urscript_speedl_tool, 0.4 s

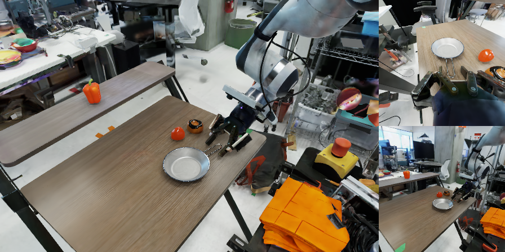R 80 565 597, -67 56 -49, -57 4 82, 62. Camera 586, 0 62 78, 100 0 0

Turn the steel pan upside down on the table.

speedl(in_tool([0.000, 0.000, 0.001, 0.00, 0.00, 0.00]), a=5)
rq_move(76)
